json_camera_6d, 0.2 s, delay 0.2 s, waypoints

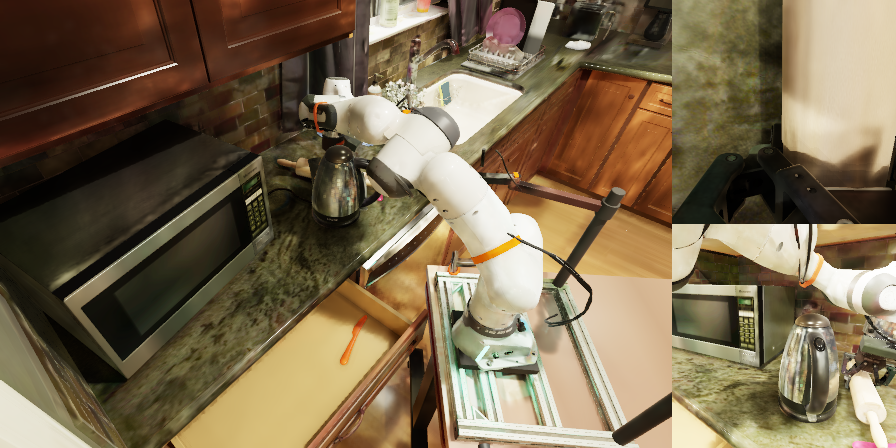R -19 -162 1371, -6 83 56, -37 50 -78, 64. Camera 843, 0 -72 -69
{"arm": {"position": [-0.019, -0.162, 1.371], "rotation": [0.928, 0.254, -0.272, -0.367, 0.504, -0.782], "gripper": 0.064}}

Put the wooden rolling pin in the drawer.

{"arm": {"position": [0.017, -0.225, 1.294], "rotation": [0.907, 0.355, -0.225, -0.384, 0.484, -0.786], "gripper": 0.024}}
